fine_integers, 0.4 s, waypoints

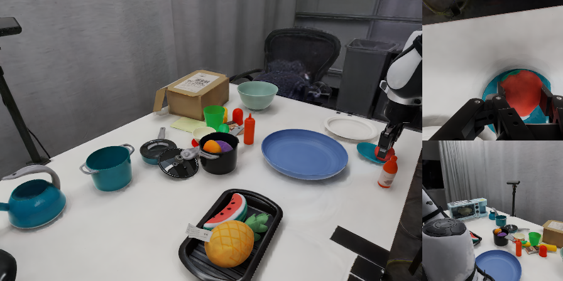R 373 -269 31, 0 1 -100, 11 99 1, 41. Camera 315 577 500, 57 -63 -53, -75 -66 -2
37279,-26937,3101,1690,31338,82,4090

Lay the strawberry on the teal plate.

37266,-26988,3107,1816,31324,55,6175
